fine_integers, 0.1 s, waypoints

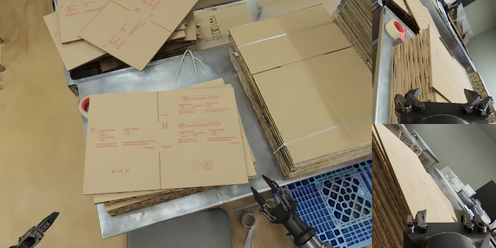R 290 -270 274, 84 52 -15, 41 -44 80, 61. L 239 343 255, 76 -60 -24, -11 -49 87, 89. Camera 159 -41 1096, 38 -2 -92, -6 -100 0
28999,-26968,27419,16226,15001,18683,6070,23874,34290,25526,18825,4138,9505,8940

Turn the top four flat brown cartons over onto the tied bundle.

28101,-21094,24097,12289,15730,18962,6021,24531,31397,22350,17223,5457,7440,8940
